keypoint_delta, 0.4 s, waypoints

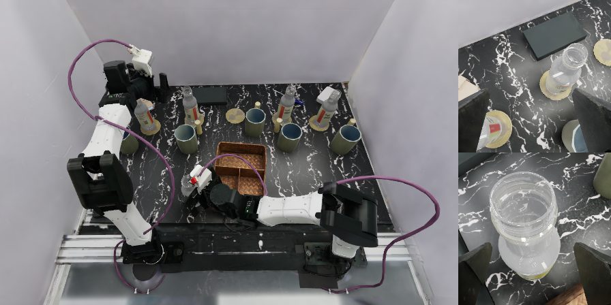R -126 730 284, -80 28 54, 56 0 83, 90. L -258 604 629, 36 37 86, 92 -1 -39, 90. Camera 853, -1 86 50, 100 1 0

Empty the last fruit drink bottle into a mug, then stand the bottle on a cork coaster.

R497502503497498494500499502 L500500500504500498496500502
